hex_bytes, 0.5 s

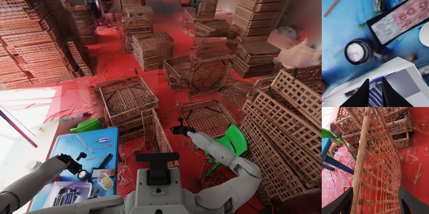R 100 1059 756, -57 57 59, 82 42 38, 59. L -596 1072 407, 6 99 11, 87 1 -50, 16. Camera 1486, -1 72 69, 100 1 0

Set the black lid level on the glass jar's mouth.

80080080080080080056675767AA748667E44D7575
